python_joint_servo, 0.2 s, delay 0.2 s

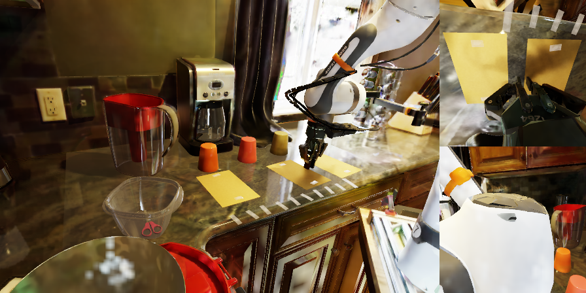R joints -15 -1 -32 -151 5 152 -15, 295 -315 14, 3 3 -100, 60 80 4, 18. Camera 326 593 416, 31 -87 -37, -94 -35 4
arm.servo_j([-0.263, -0.010, -0.565, -2.630, 0.085, 2.649, -0.269])
arm.gripper.move(0.018)

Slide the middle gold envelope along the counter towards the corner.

arm.servo_j([-0.222, -0.017, -0.541, -2.650, 0.075, 2.660, -0.113])
